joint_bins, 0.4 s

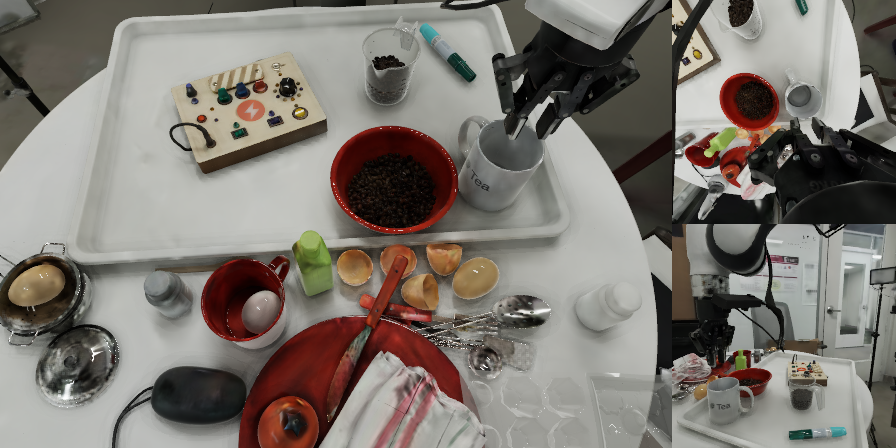R joints 2 49 15 -88 -19 134 25, 685 175 162, 2 -2 -100, 0 100 -2, 29. Camera 994 -33 546, -45 0 -89, 1 100 0

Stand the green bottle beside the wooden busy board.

118 130 127 135 128 126 118 85
